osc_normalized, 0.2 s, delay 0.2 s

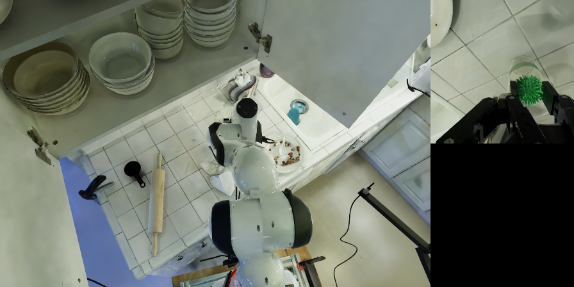R 629 -146 155, 36 -9 -93, 24 97 0, 29. Camera 56 98 1201, 44 -11 -89, -24 -97 0

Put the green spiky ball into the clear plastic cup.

[0.107, 0.002, -0.018, -0.002, -0.040, 0.020, 1.00]
